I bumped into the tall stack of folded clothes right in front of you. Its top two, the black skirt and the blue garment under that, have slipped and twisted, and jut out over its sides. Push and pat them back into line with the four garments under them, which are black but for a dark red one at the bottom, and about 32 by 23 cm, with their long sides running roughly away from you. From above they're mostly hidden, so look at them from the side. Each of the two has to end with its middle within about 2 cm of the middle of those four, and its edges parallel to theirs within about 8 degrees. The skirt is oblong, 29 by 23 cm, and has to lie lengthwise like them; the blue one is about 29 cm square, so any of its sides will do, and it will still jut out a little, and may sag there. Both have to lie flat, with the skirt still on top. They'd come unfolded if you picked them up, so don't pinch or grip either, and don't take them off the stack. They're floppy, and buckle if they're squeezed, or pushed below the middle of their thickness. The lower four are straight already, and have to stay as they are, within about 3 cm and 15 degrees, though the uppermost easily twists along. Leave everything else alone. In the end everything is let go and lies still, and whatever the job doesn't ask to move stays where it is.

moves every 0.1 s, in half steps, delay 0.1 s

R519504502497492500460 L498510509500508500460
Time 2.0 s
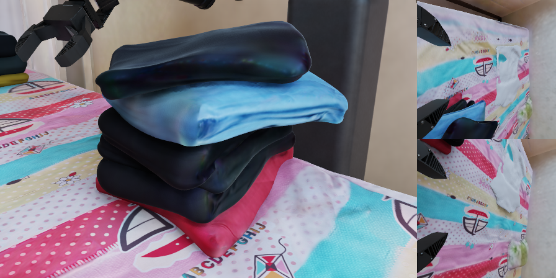C520 R417542447463557427410499545094e510504538 L557513360431559459446496584095e637498451

R536508505496482499460 L496520519500516500460
R556518515496474499460e493480570 L499536532500524500460
R564520518496468499460e487474580 L500544537500530500460
R545522516500478500460 L505534524501518498460e542472504
R546520512498478499460 L502534524501518498460e541470496
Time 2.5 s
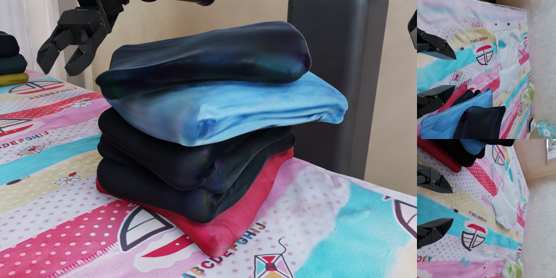C520 R428543448478553418404501527043e509501548 L556519366424558471462497592045e643494454

R564516511494470498464 L499538532498528499461
R545518514498480499478e490480540 L501534526501520498475
R546518512497480500492e487480538 L502534524500518500489
R562516511494470501500 L498536533499526502500
R548520513497480498500 L504534525501518498500
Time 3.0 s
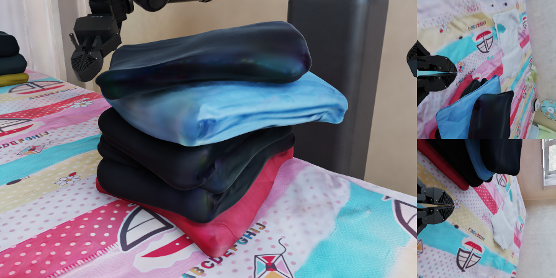C520 R440546450496549413400501505000e507498557 L555526372419557485481498598000e650489452

R546518512497480498500 L499532524501520498500
R563516510496470499500 L495536534500528500500
R544518511498478499500 L500530523500518500500
R544516511496478499500 L499530524500518500500
R557514510493472500500 L496534532498526499500
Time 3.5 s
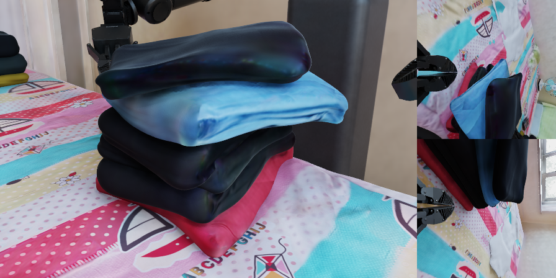C520 R453549453515546412401501484000e506495560 L554533379418557500499499600000e653487449

R544514508498480499500 L499530524498520499500
R536512505498484499500 L497522520500516500500
R539508504496482499500 L494520521500516500500
R538512506496482499500 L494520518500516500500
R529508504497486500500 L495516516499514502500
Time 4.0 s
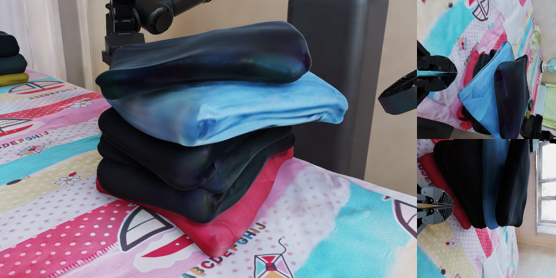C520 R464552454531542415406501466000e504495560 L554539385419557514516499599000e654486444

R519506502500492500500 L498512509500508500500
R514504501500492500500 L498510509500506500500
R514504501497492500500 L497506508500508500500
R513504500497494500500 L497506508500508500500
R514504501500494500500 L496504505
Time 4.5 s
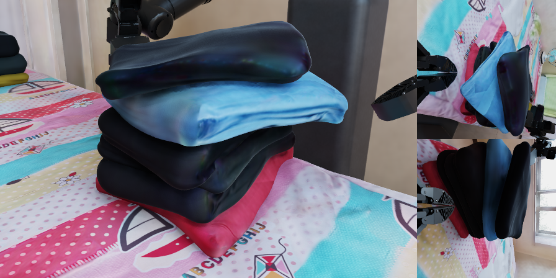C520 R469553455538541417409500458000e503495559 L553542388420557520525500597000e654486442

R513502500500494500500 L497506508500506500500
R513502500500494500500 L497506508500506500500
R513502500498494499500 L498506506497506500500
R507502500 L499504504
hold
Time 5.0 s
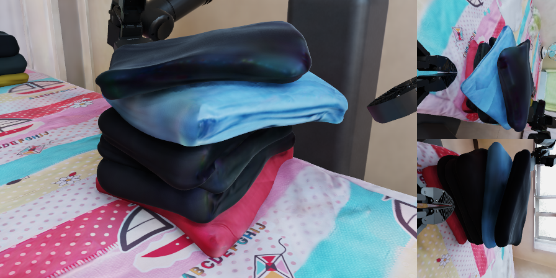C520 R472554455542540419411500454000e502495559 L552543390421557523528500596000e653487441

hold
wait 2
R517502490 L488502513
R533504482 L476506529
R544506478 L468506539
R541506478 L471508538
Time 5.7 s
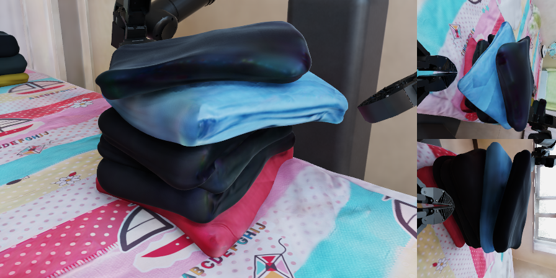C520 R476554453542540419411500454000e504496559 L549544393421557523529501596000e653487442

R533504482 L477506530
R525502486 L482502524
R512502494 L491498526
R512500497 L494496535
R511500498 L498498543
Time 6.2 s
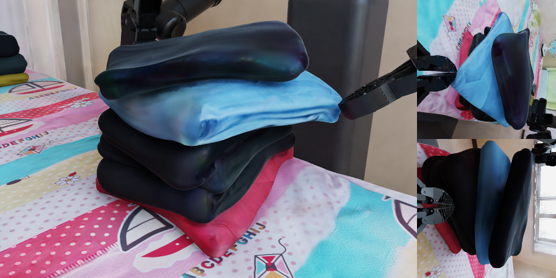C520 R481555450542540418411500454000e506497558 L545545399421557523529501596000e653488445

R511500498 L496496549
R510500497 L493496552
R508502499 L492496551
R508502499 L489496552
R508500499 L488496549
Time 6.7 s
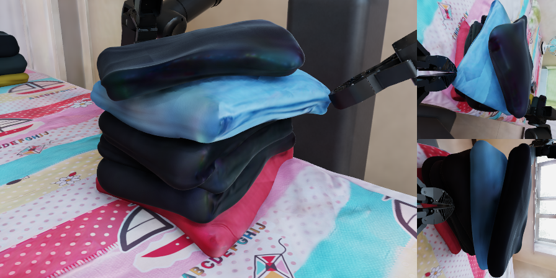C520 R481555450542540418411500454000e507497558 L544545410421558522528502596000e654486451

R508500499 L491494538
R510500497 L488492543506502502500
R511500498 L483492542506502502500
R508500499 L490496527
R508500499 L490496523
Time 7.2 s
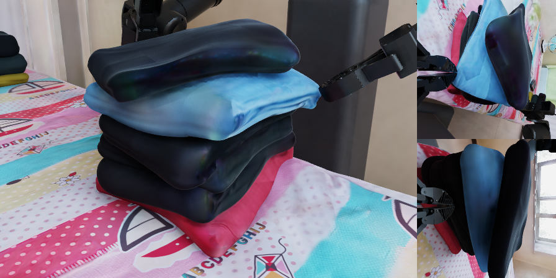C520 R481555449541540418411500455000e507497558 L542544418421557523528500596000e655484455

R508500499 L493498520
R507500500 L494498518
R506500499 L494498515
R506500499 L494498515
R506500499 L494498515
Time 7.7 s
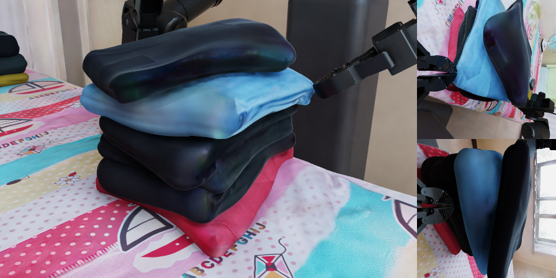C520 R481555449542540419411500454000e507497558 L541544421421557523528500596000e655484457

R506500499 L496498512
R506500499 L497498508
R504502501 L499498504
R504502501
R504500501
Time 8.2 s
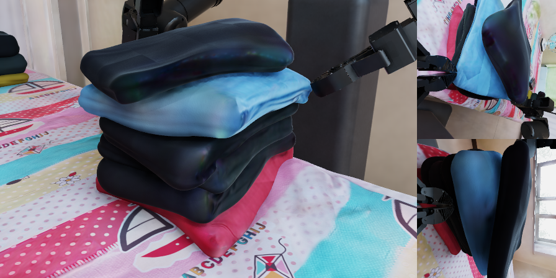C520 R481555449542540419411500454000e506496558 L540544423421557523528500596000e655484457

R506500499
R504500498
R503502500
hold
R485498506503500502500 L514482488
R466494515 L526464475500502500500
R446484512506502505500 L520456453
R436476505508504506500 L504456441497502500500
R441470498505502506500 L493456440
R446468492505502504500 L477464438497502500500
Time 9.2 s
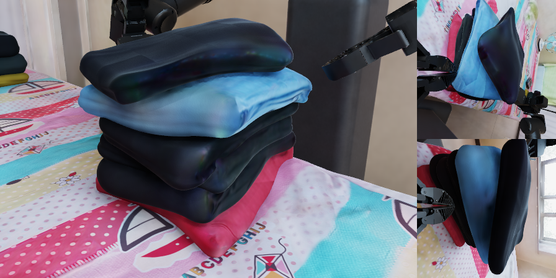C520 R473552451541545421411500454000e502495559 L543535415421556525530499595000e656484453

R448464486505502504500 L464470438
R450460480505502506500 L457474438497504500500
R454460475505502506500 L452480444
R458458473505502506500 L448484443
R460460473506502505500 L447486448497502500500
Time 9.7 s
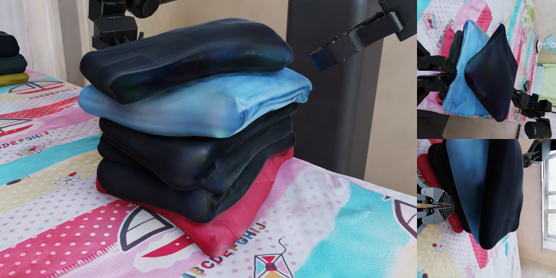C520 R463544447539550423411501455000e495494557 L533529402422557527532499595000e649490438

R466460469505502504500 L444492451
R470464470504502505500 L447496458500502500500
R475468474504502505500 L455498464
R478474479 L464496468497502500500
R484482488 L477498478
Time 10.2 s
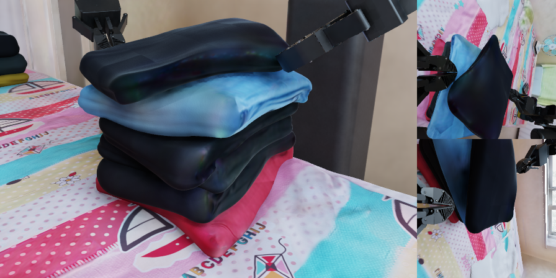C520 R457536440537554425410500456000e489494553 L521527392422557528534500594000e638495426

R487488490503502502500 L482502484
R487488490 L482504487
R487486488 L482502487
R489490492 L485502486
R489492494 L490502487500500500500
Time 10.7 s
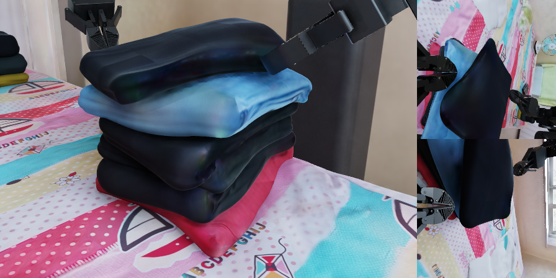C520 R455533437536556425410500456000e486494550 L516528390423557528534500594000e633496422

R489492494503500502500 L490502487
R489492494 L490502490
R490492493 L489500492
R492494497 L492500491
R493496500 L496500492
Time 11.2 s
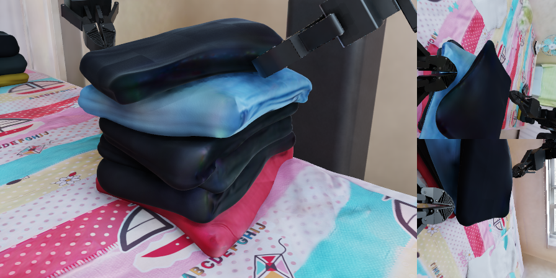C520 R454531436537557426410500456000e484494549 L514528388423556529535500594000e631497420

R493498500 L499502494
R492498501 L501500496
R493500502 L501500496
R493500502 L501500496
R494500501 L501500496
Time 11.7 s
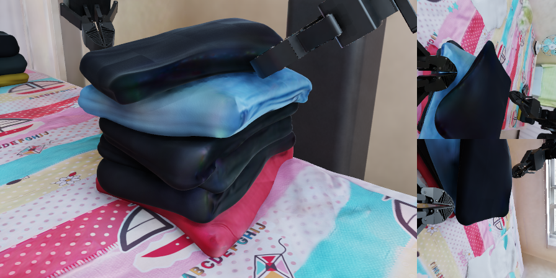C520 R454531435536557426410500456000e484494549 L513528388423557529535500594000e630497420

hold
hold
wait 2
R513502482 L487502518
R527506468 L475506536
R520502460 L486504545
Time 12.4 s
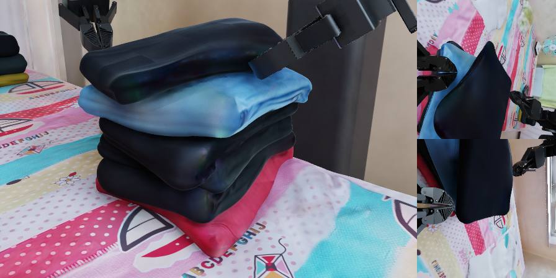C520 R454532434535557426410500457000e484494547 L512529389423557528534501594000e630497420

R498500463 L505500536
R493496470 L518502529
R504494475 L523500520
R510496473 L529500522
R511498468 L530498527
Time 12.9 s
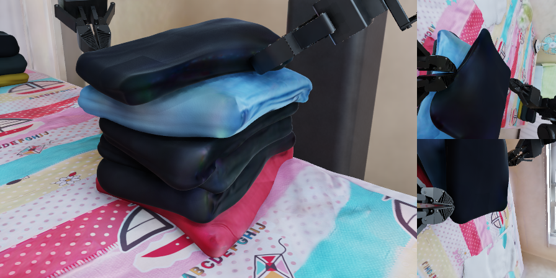C520 R454531426535557426410500457000e482495541 L514529396423557528534501594000e633497425

R514500468 L532500531
R516500469 L530500533
R518500469 L529500534
R520500470 L526498535
R517500480 L516500525
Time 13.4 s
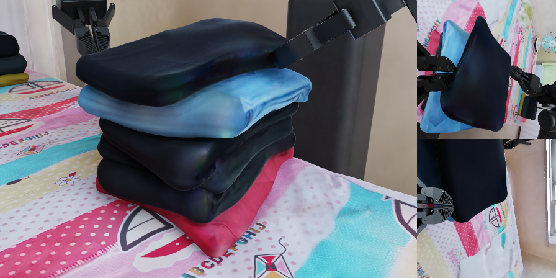C520 R456531419535557426410499457000e481496536 L521528402422557528534501594000e640495431

R518500483 L512500521
R518500483 L512500521
R518500483 L512500524
R515500486 L511500518
R516502489 L508500516
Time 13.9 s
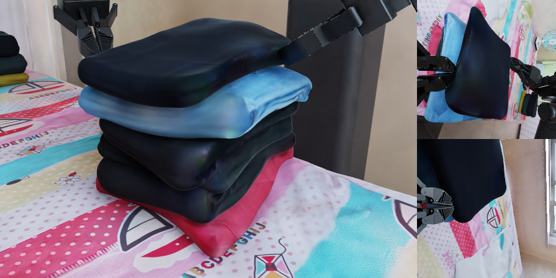C520 R458531415535557426410499457000e481497533 L524528407423557528534501594000e644493435

R514500491 L506500515
R514500491 L506500515
R516500489 L506500515
R516500489 L505500514
R512502494 L503500510
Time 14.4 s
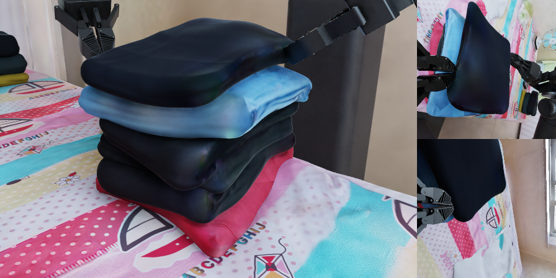C520 R459531414535557426410499457000e482497532 L526528409423557528534501594000e646492437

R512500497 L500500507
R512500497 L499500504
R512500497 L499500504
R511500498 L499500504
R510500497 L499500504
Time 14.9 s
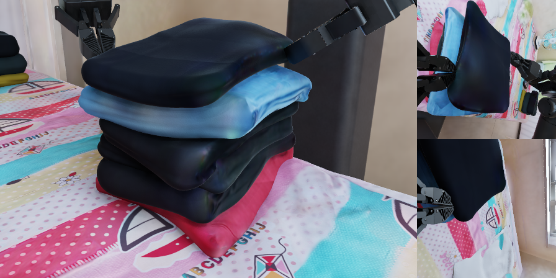C520 R459531413535557426410499457000e482497532 L526528410423557528534501594000e647492437

R510500497 L499500504
R510500497
R508500499
R508500499
R508500499
R488492509 L517490490
R468482519 L536482479
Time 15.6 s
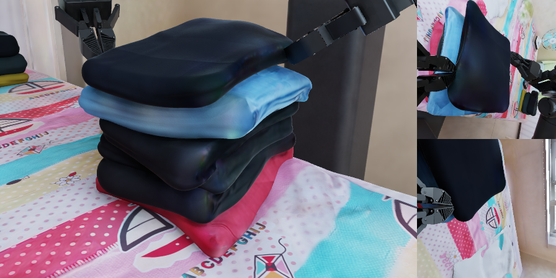C520 R459531413536557426410500457000e481497532 L527528410423557528535500594000e647491438

R442474527499502502540 L552476464498500499540
R432468531500504503540 L559474462498500499540
R439472532502502501540 L555476464498498499540
R443472532499502502540 L553478470498498499540
R450476530499502502540 L549478474498498499540
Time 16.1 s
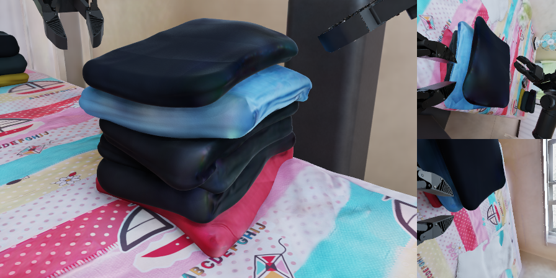C520 R448525420536557426410500456043e476494534 L539522403423556529535500594042e653487439

R456478529502502501540 L542480477498498499540
R465482524500502500533 L533484482500500500534
R474486515499502502520 L524490488500500500521
R478490513499502502510 L521494488500498500511
R480492513 L520492490
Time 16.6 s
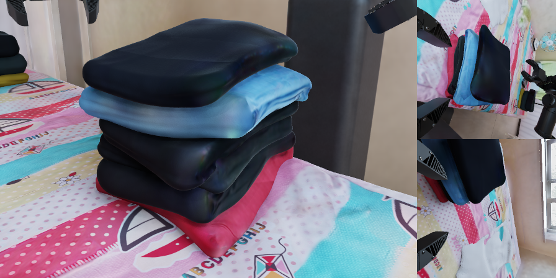C520 R440521425535557426410499457093e473491536 L547517399422556529535500594093e656484442

R480492513 L517494490
R484492511 L514496491
R486492509 L513496492
R486492509 L512496491
R484492508 L510496493
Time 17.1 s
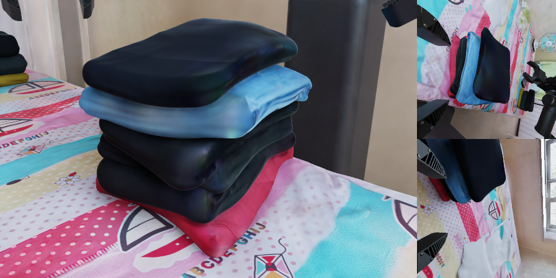C520 R437519428535557426410499457095e472490537 L550516398422556528534500594095e657483443

R484492508 L512496494
R488494506 L509498494
R492496504 L505500496
R494498501
R494498501
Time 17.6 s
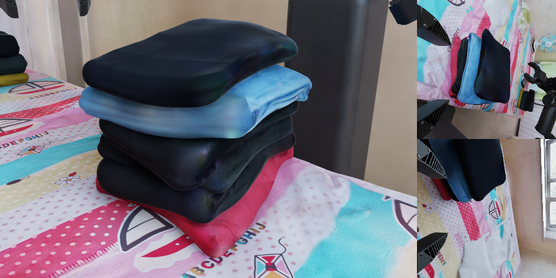C520 R436518429535557426410499457095e471489538 L552515397422556528534500594095e658483443

R496498502
hold
hold
hold
hold
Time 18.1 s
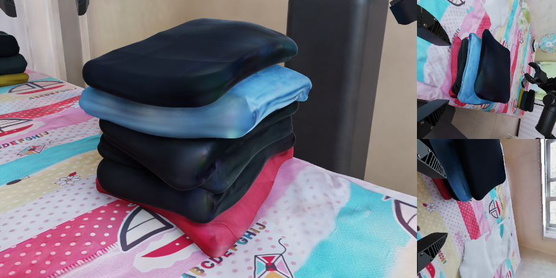C520 R435518429535557426410499457095e471489538 L552515397422556528534500594095e658483443

hold
hold
hold
hold
hold
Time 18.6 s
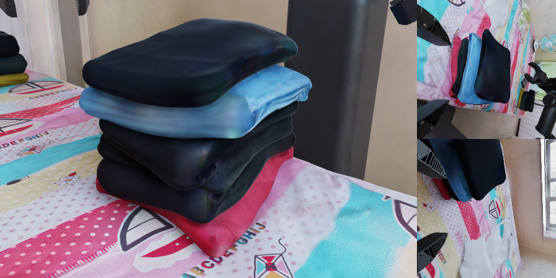C520 R435518429535557426410499457095e471489538 L552515397422556528534500594095e658483443

hold
hold
hold
hold
hold
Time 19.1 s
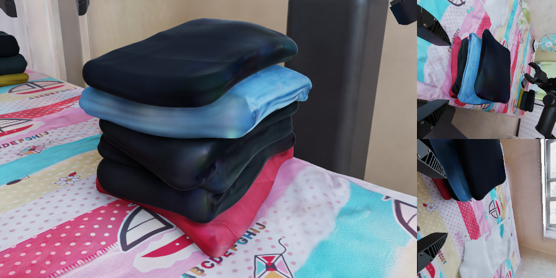C520 R435518429535557426410499457095e471489538 L552515397422556528534500594095e658483443

done
